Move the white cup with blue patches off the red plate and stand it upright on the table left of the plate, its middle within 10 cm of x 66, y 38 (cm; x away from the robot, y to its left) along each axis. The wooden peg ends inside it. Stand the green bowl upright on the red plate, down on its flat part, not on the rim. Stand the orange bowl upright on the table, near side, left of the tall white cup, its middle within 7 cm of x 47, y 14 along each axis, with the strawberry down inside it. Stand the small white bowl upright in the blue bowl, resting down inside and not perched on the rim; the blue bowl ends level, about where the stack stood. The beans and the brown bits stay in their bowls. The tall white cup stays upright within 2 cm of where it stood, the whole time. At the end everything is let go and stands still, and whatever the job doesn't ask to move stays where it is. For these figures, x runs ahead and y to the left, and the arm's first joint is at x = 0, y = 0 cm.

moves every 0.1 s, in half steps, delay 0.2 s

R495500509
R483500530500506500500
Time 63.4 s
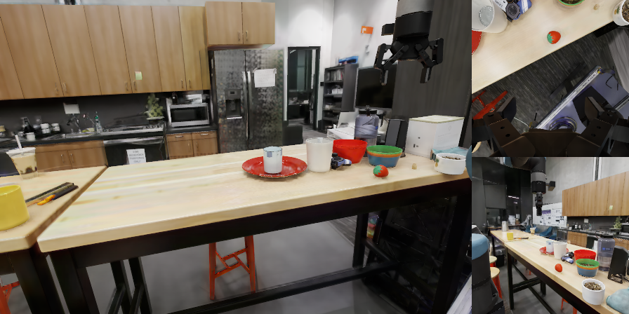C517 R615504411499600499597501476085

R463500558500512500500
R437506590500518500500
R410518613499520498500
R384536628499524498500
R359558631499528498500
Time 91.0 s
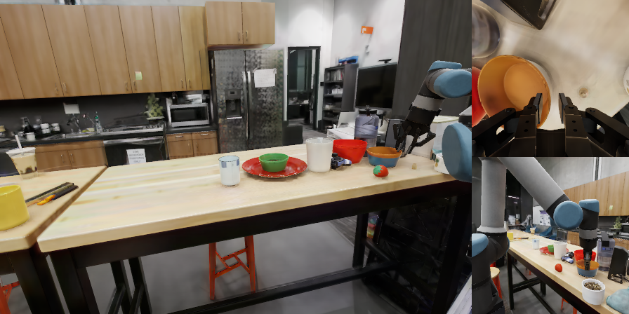C517 R656566457481597517572525436022

hold
R497502499501500502478
R499502498501500502478
R500500500501500502480
R500500500500500500495
R500494500
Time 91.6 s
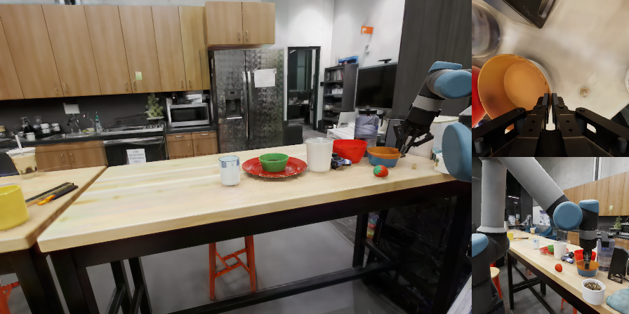C517 R655566457480597517572526436003

R500486500
R501476502
R501468502
R503464503
R503462501
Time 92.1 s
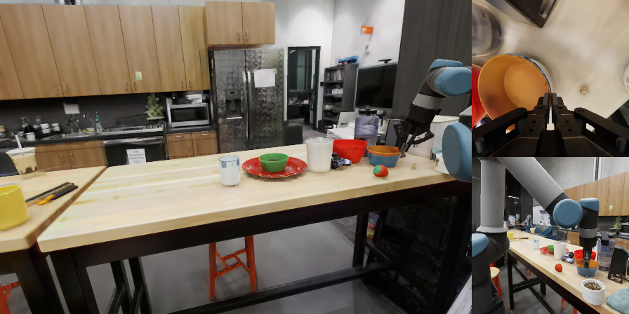C517 R655563457480597517572526435003

R502462504
R502462504
R502464504
R502462504
R502462504
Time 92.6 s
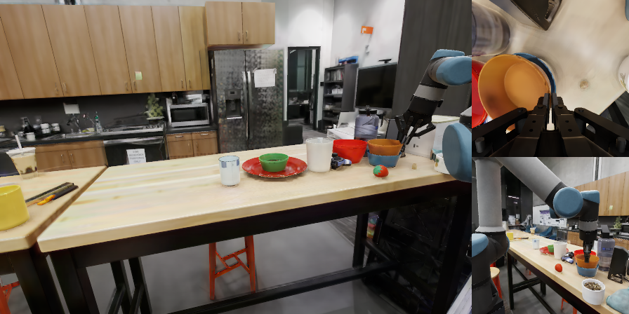C517 R655556457480597517572526435003

R502474504
R501486502
R501494502
R501494502
R501496502
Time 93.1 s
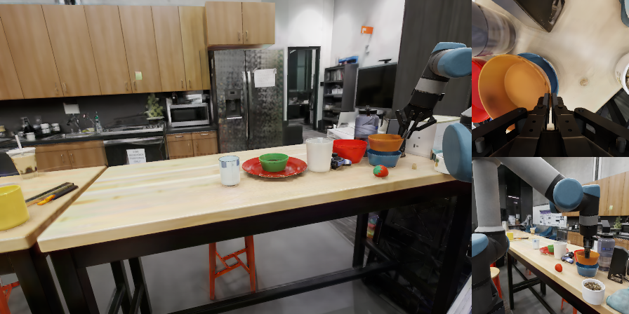C517 R655552457480597517572526436003

R501496502
R501496502
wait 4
R486494484
R451486443
R409480390
R381486347
R382500334
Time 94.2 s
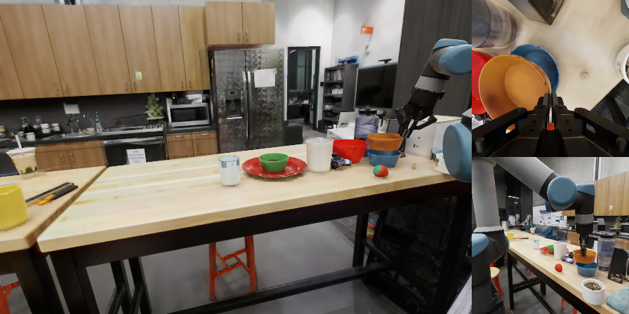C517 R648549448480596518572526436003

R402514349
R436518395
R471512450
R492508486
R500504496
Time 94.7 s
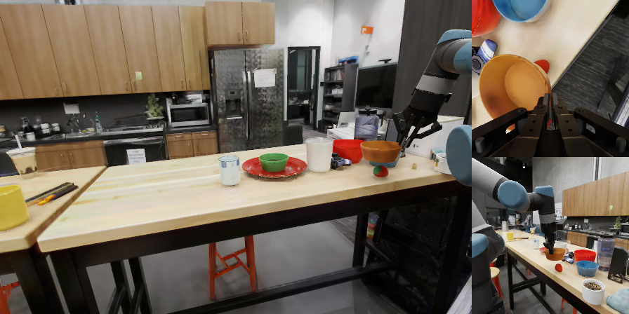C517 R628550420480596518572527436003

R501504497
R500504496
R499506498
R499504498
hold
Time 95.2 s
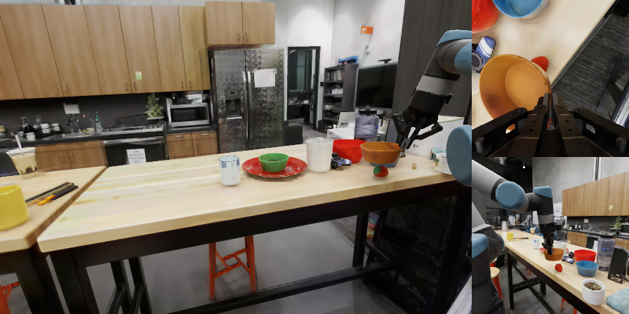C517 R628550420481596518572526436003

hold
hold
R492502501
R470506507
R436512513497500499497
R400518516
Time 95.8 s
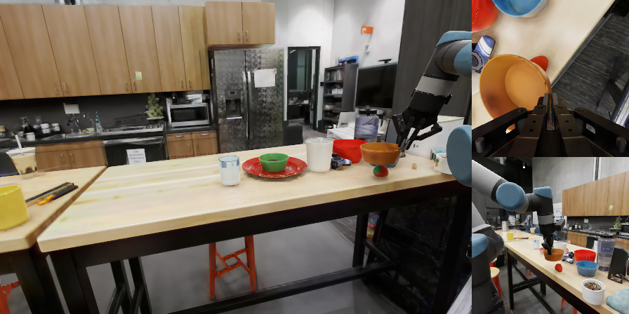C517 R627551420481597517572526436003

R372522513
R355528504
R349532491
R358532480
R384526475
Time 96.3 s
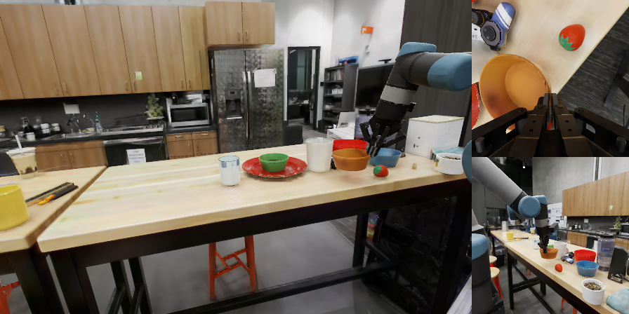C517 R598557421481597516572525435003

R424516482503500501497
R464506492
R490500502
hold
hold
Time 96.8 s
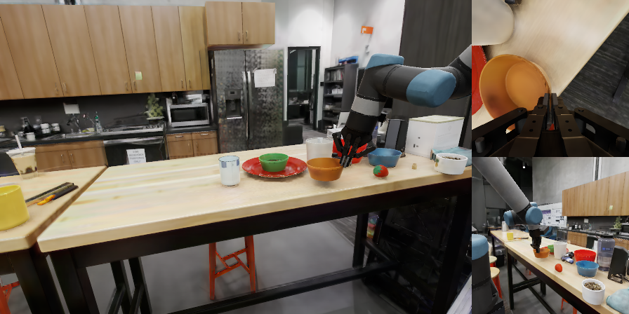C517 R582561418481597517572526436003

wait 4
R498512501
R498538501
R500548500
R501532497
R501510497
hold
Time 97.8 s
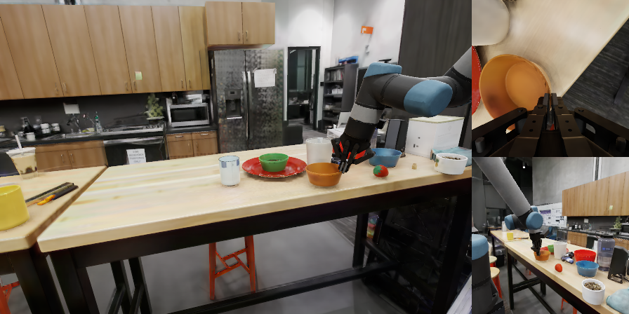C517 R582567418481597518572526436003

hold
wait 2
R501502497500500500540
R501502497500500500540
R501500497500500500540
R500500500500500500540
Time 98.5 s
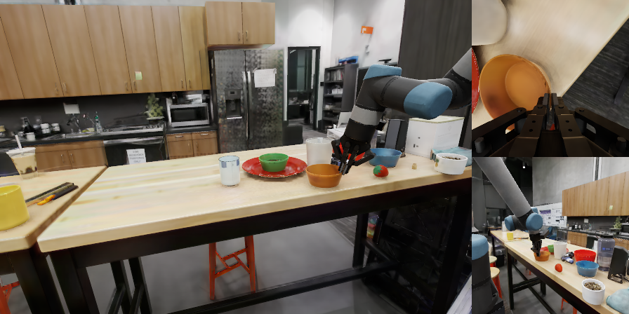C517 R582567418481597517572526436017

R500488500500500500527
R500476500500500500514
R500476500
R499474503
R499470503
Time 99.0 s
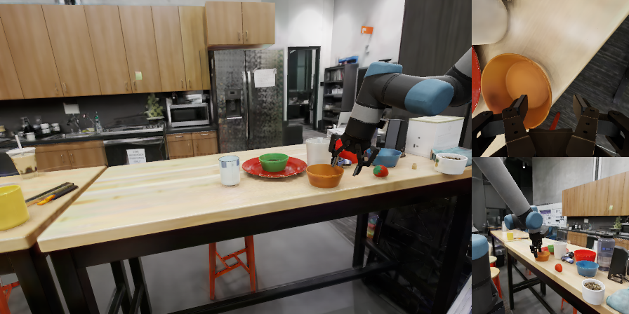C517 R583564418481597517572526435057

R499472503
R499484503
R499494503
R499496503
R499496503
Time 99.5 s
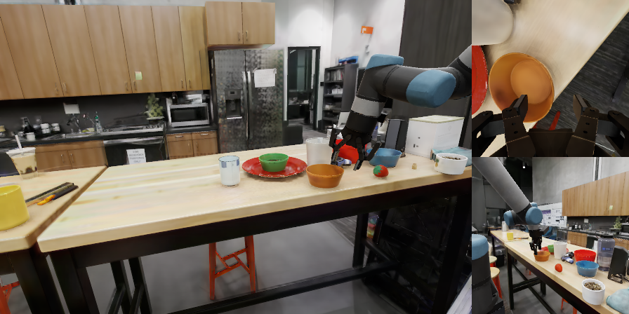C517 R583561418481597517572526435057

R499496503
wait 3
R523504516498500496500
R580512552493502485500
R653522587484502474500
R702524594475500469500
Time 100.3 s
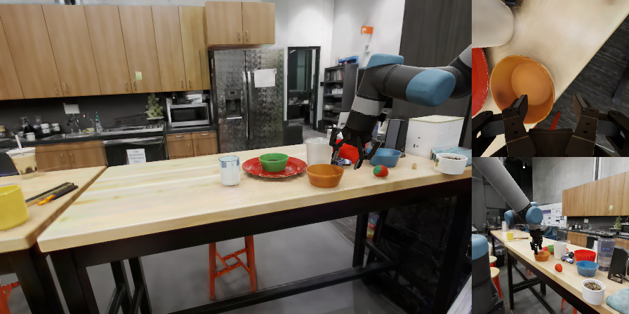C517 R587561421483597516573523435057

R703522571472500476500
R650514540478500486500
R573508516489500494500
R519504503
hold
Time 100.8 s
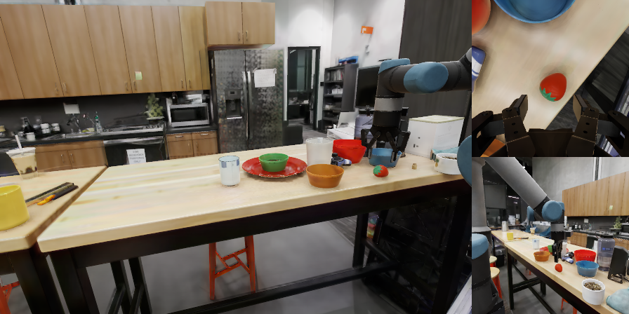C517 R623565435500600500574500433057

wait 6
R498524501
R496568502
R495584498
R496556495
R497516497
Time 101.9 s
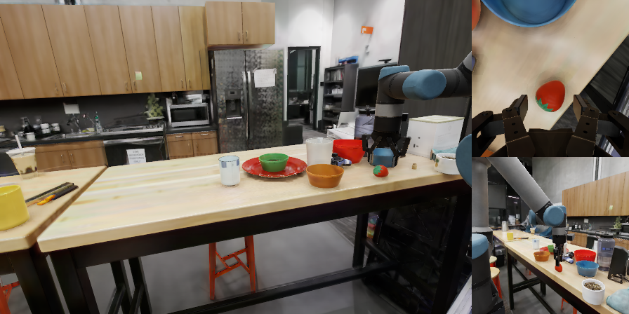C517 R623574436500600500574500433057

hold
hold
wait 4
R499502498500500500460
R501502497500500500460
R501500497500500500460
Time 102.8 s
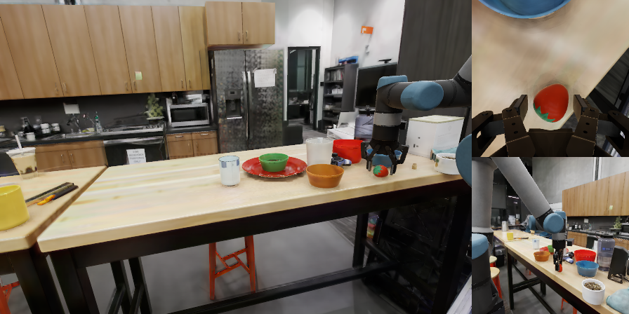C517 R623576435500600500575500433056

R500500500500500500460
R500492500500500500463
R500486500500500500463
R500474500500500500463
R499468503
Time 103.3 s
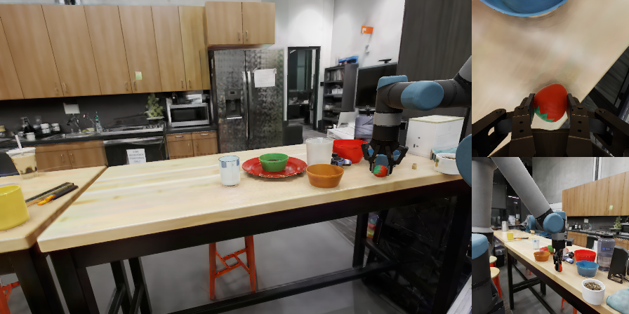C517 R623575435500600499575500433037

R500470504
R500482504
R502494504
R500496504
R500496504
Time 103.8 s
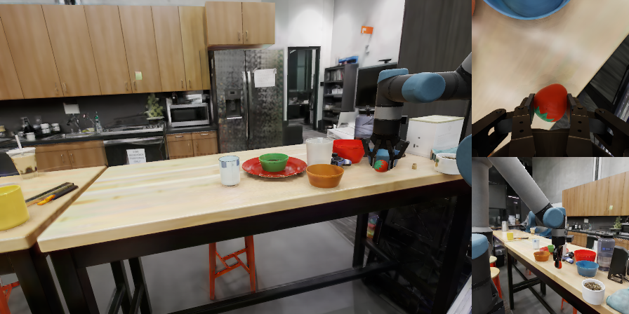C517 R623571435500600499575499433037

R501496502
hold
hold
hold
hold
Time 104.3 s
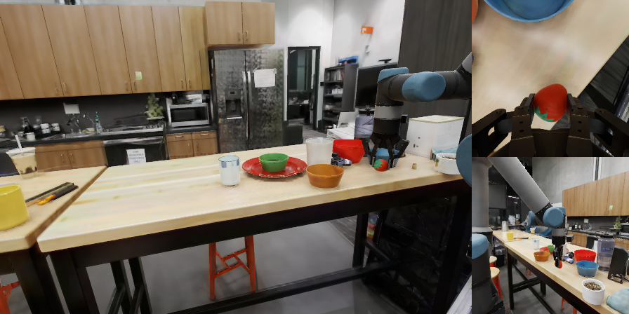C517 R623571435500600500575500433037

R479494503
R423474510
R350446508
R290426491
R270418465
R292424446
R357446450
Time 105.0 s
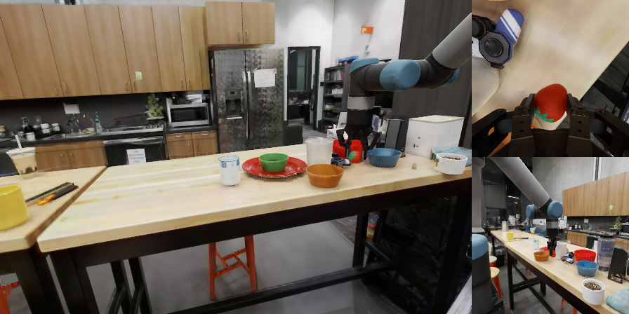C517 R589558434500600500575500433037

R433476473
R483498492
R497504499
hold
hold
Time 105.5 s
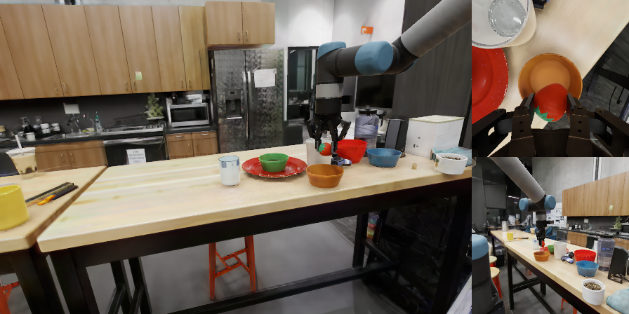C517 R571551428500600500575500433037

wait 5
R499528503
R497592508
R499646503
R503636497
R504572494
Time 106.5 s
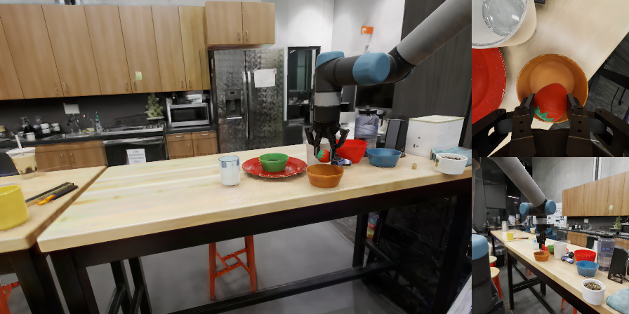C517 R571565429500600500575500433037

R503520497
hold
hold
hold
R502500499500500500514
R502500499500500500512
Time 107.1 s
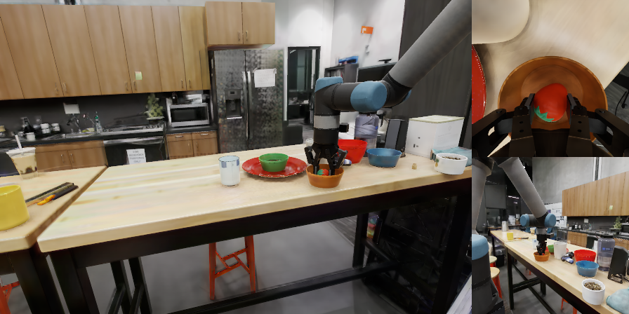C517 R571574428500600500575500433037

R502500499500500500512
R500500500500500500507
R500486500
R500474500
R501466502
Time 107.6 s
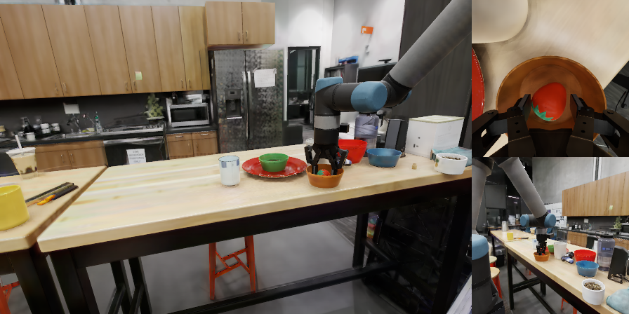C517 R571574428500600499575499433049

R499466503
R499466503
R499464503
R497464503
R497464503
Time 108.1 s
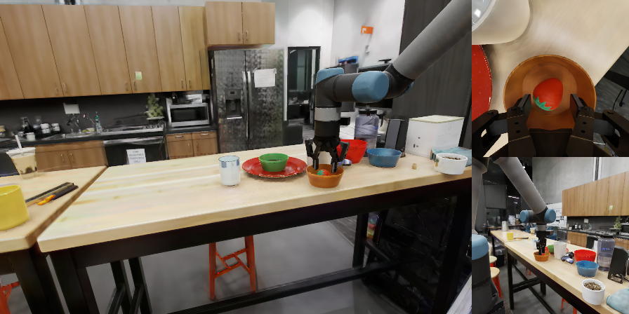C517 R572567428500600499575499433049

R497464503
R499464503
R499464503
R499464503
R497472503503500501473
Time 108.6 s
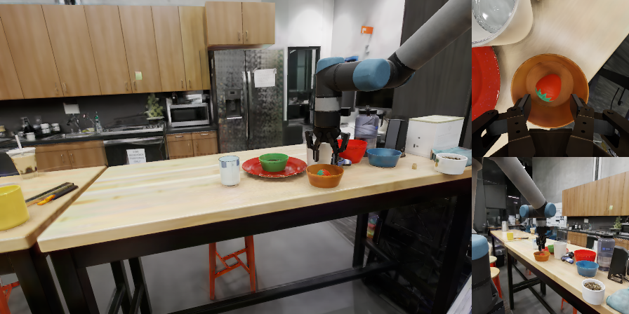C517 R572560428500600499575499433049

R497480503503500501473
R497492503502500499474
R498494501500500500490
R499498503
hold
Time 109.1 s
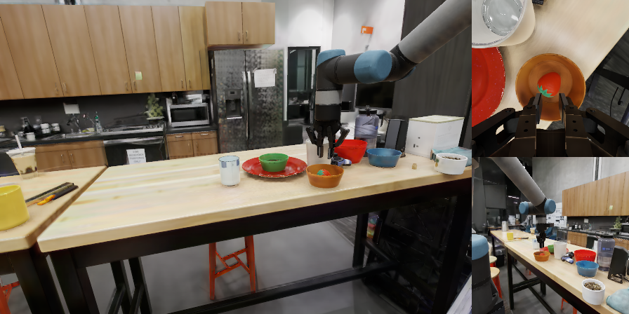C517 R571556428500600500575500433022

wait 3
R507500506
R529498520
R564498539
R600496556
R632496566499500503500
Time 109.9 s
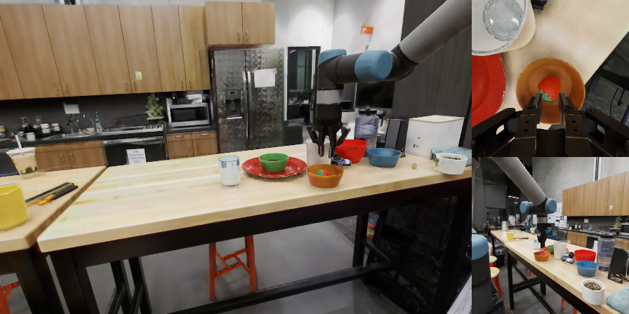C517 R576556431500600500575500433022

R660494569
R684494564
R701494552502500504500
R713496536
R720496516502500505500
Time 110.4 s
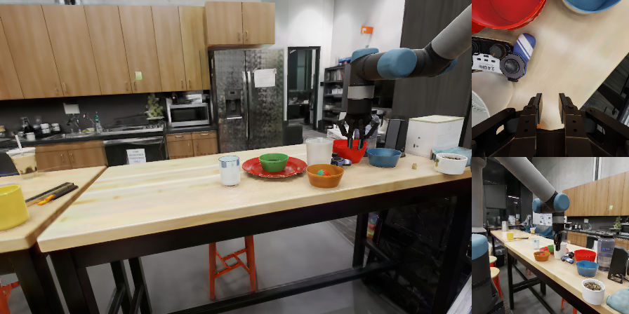C517 R613554446498600500575501433022

R718496497
R711496478503500503500
R696498463
R677500449503500503500
R655500444503500503500
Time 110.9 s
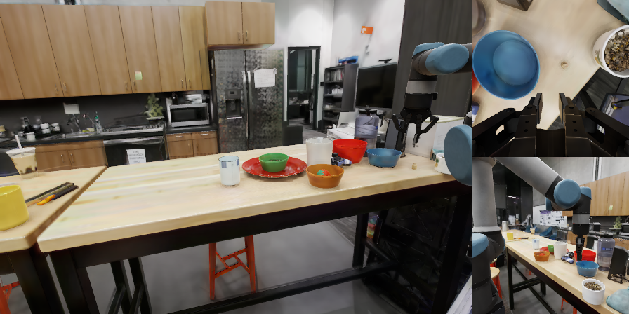C517 R662554446496600502575504434022

R630500442
R603500447504500500500
R573500457
R542500472
R516500486
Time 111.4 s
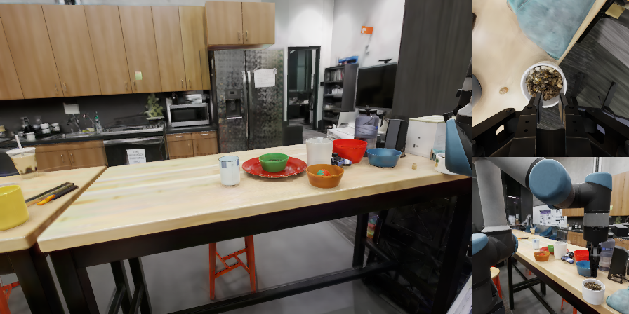C517 R691554434495600504575507434022

R502502495
hold
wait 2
R500528500
R499576503
R496596502
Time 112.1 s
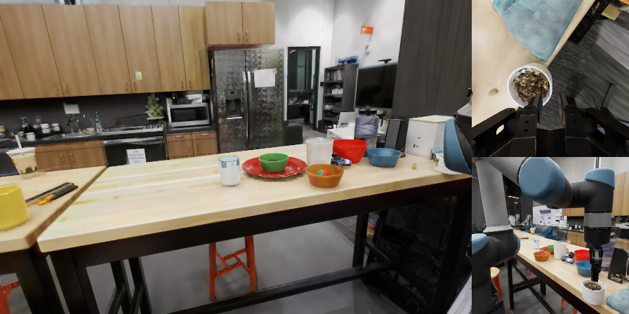C517 R693555432495600505575507434022

R494564501
R496520500
hold
hold
hold
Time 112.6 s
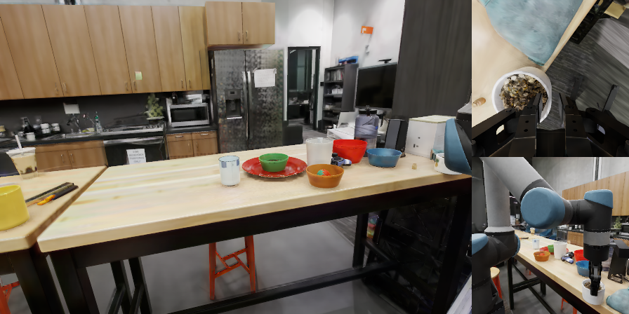C517 R693566433495600505575507434022

R498502501500500500478
R500502500500500500478
R500502500500500500479
R500500500500500500494
R500494500500500500494
R500488500500500500494
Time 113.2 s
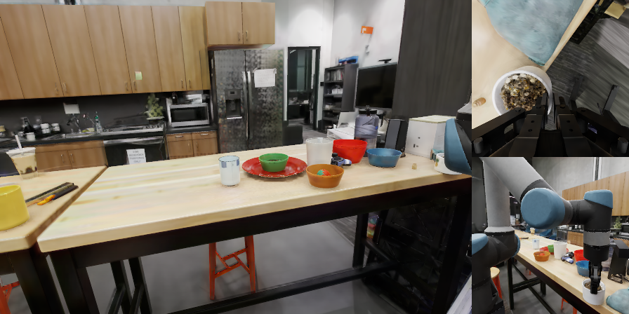C517 R692567433495600505574507434006

R500476500
R501468502
R503472503
R503482503
R503492503
R503494503
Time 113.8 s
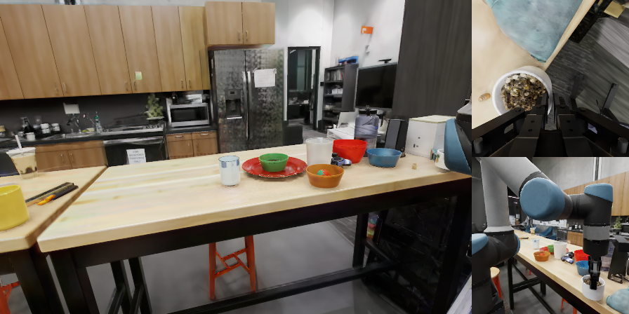C517 R692562432494600504574507434006

R503494503
R503494503
R503494503
R503498503
hold
hold
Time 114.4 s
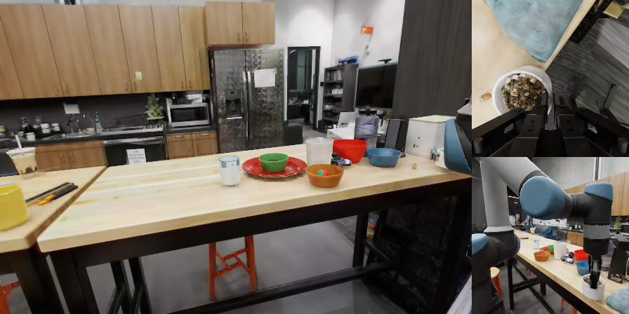C517 R692562433495600505575507434006

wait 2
R488488516
R453460556
R400422604
R348392630
R314382623
R316392593
R365424556
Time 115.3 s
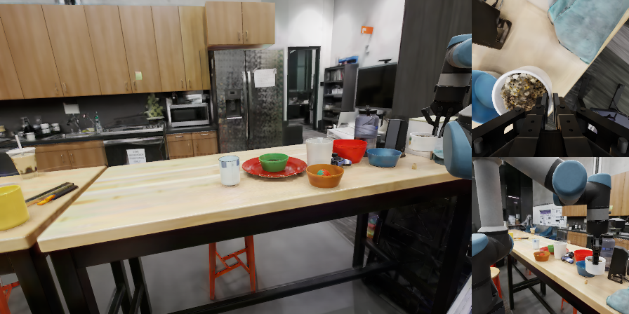C517 R668544454495600505574507434006

R435466520
R484496503
R499506498
R499504498
hold
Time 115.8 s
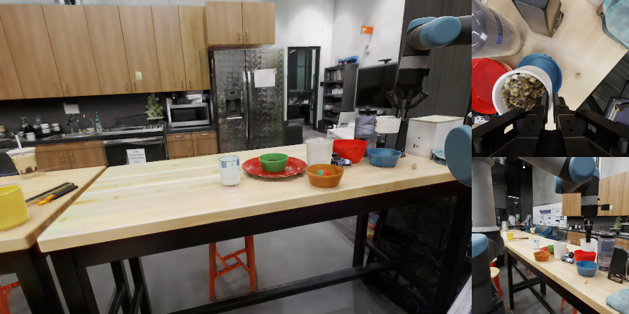C517 R652534461495600505575507434006

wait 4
R499520503
R501568508
R500622511
R497654503
R495644494
R496602491
R498548495
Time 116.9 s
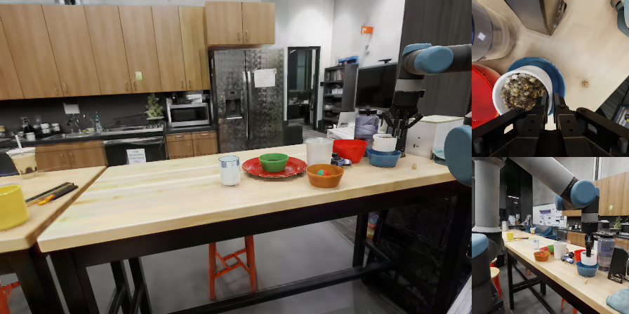C517 R651559462495600505575507434006

R499512498
hold
hold
hold
R500500500500500500516
R500500500500500500516
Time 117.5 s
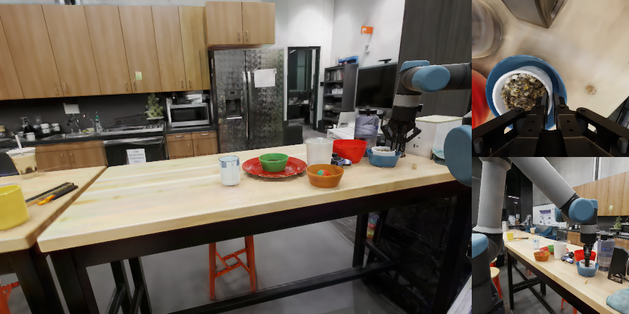C517 R651565461495600505575507434006

R500498500500500500516
R500498500500500500505
R500488500
R500476500
R500476500
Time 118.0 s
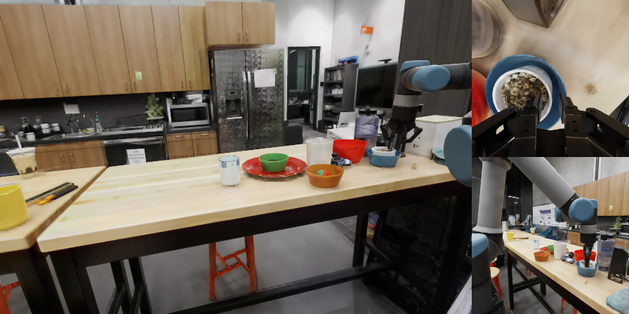C517 R651565461495600504575507434022

R501474502
R502470504
R502472504
R502482504500500500512
R502488504500500500512
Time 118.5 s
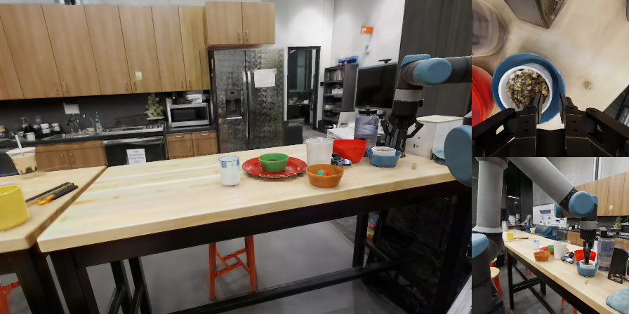C517 R651559461495600504575507434022

R502490504500500500511
R502492504
R502496504
R502496504
hold
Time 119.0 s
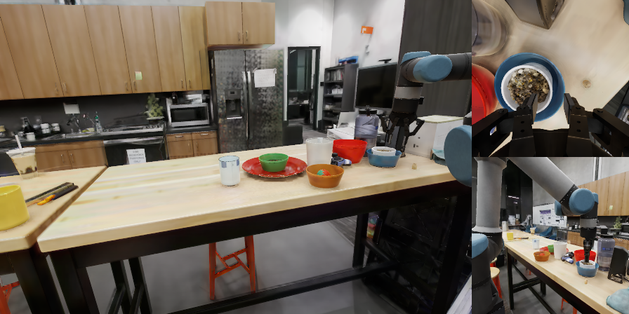C517 R651558461495600504575506434034

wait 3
R500498500500504500500
R504500498500510500500
R508500494500520500500
R511502491498530501500
R514504487496540500500
